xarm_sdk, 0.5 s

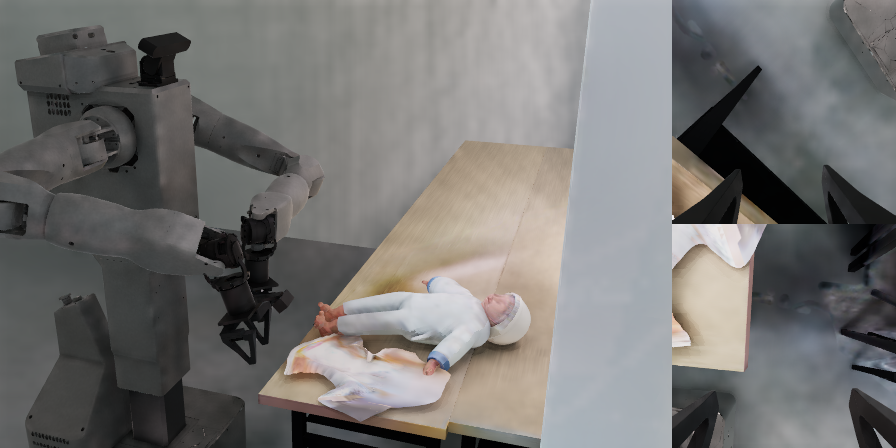R 574 -468 141, 32 4 -95, 10 -100 0, 79. L 445 -207 73, -4 -5 -100, -77 64 0, 50. Base. Head 0 27. Camera 1153 -1646 881, -31 89 -34, 94 33 0
right.set_servo_cartesian([574.0, -468.3, 141.1, -179.7, -18.6, 5.5])
right.set_gripper_position(750)
left.set_servo_cartesian([444.7, -207.3, 72.6, -180.0, -4.0, -129.8])
left.set_gripper_position(472)
base.move(0.0, 0.0, 0.0)
head.move(0.0, 26.7)

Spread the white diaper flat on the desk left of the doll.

right.set_servo_cartesian([573.9, -468.3, 141.0, -179.7, -18.5, 5.5])
right.set_gripper_position(744)
left.set_servo_cartesian([444.6, -207.2, 72.4, -180.0, -4.0, -130.0])
left.set_gripper_position(470)
base.move(24.1, -4.0, 0.0)
